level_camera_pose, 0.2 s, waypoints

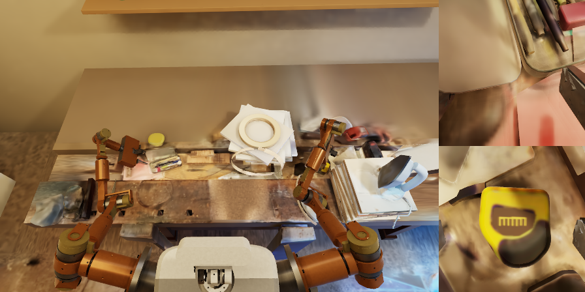R 543 1200 637, 30 94 -16, -47 0 -88, 70. L -442 1254 684, 64 77 3, 3 1 -100, 55. Camera 1299, -2 85 52, 100 2 0
R636800409530594484453500412070 L390813421564577503503501400055

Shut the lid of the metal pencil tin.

L390811419564577503503501400055
